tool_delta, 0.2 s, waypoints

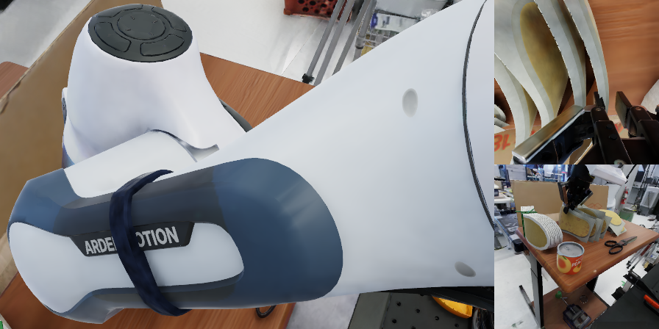R -174 577 292, -30 95 1, -42 -12 -90, 20. Camera 670, 0 81 59, 100 0 0

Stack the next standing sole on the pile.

R500501498497500501480
